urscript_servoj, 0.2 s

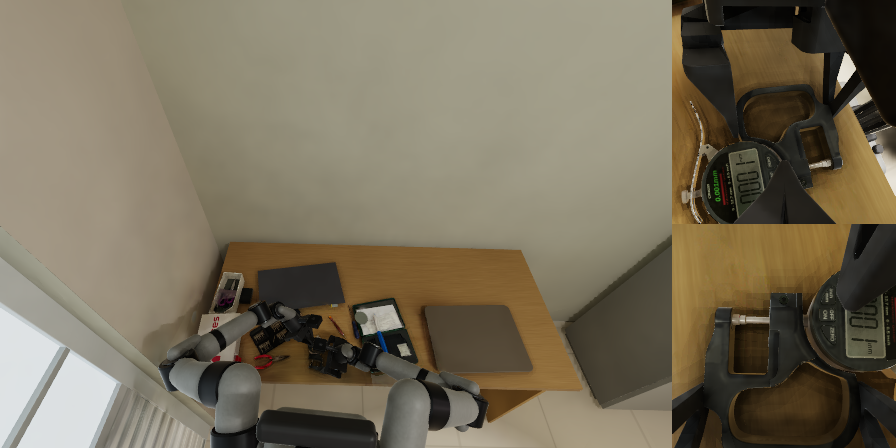R joints -25 45 -66 -115 7 35 -28, 322 22 16, 5 57 -82, 100 -7 1, 82. L joints -29 48 -50 -97 11 5 -74, 352 71 61, -39 -63 -67, -92 31 25, 0. Camera -97 -23 1209, 67 4 -75, 9 -100 2
servoj([-0.4348, 0.7780, -1.1489, -2.0120, 0.1137, 0.6060, -0.4928]) # right
rq_move(23) # right
servoj([-0.5126, 0.8463, -0.8803, -1.6955, 0.1923, 0.0923, -1.2894]) # left
rq_move(255) # left

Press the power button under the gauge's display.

servoj([-0.4371, 0.7754, -1.1509, -2.0181, 0.1146, 0.6144, -0.4891]) # right
rq_move(140) # right
servoj([-0.5013, 0.8422, -0.8821, -1.6875, 0.1806, 0.0813, -1.2761]) # left
